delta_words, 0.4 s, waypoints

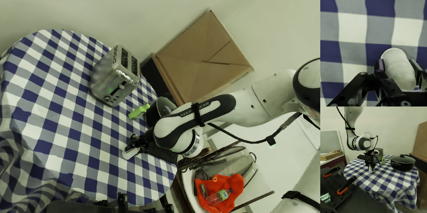R 435 570 551, 0 100 0, -98 0 -17, 42. Camera 601, 47 44 77, 68 -73 0

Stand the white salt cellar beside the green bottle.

R left 1 up 20 near 1 cw 1 close 41
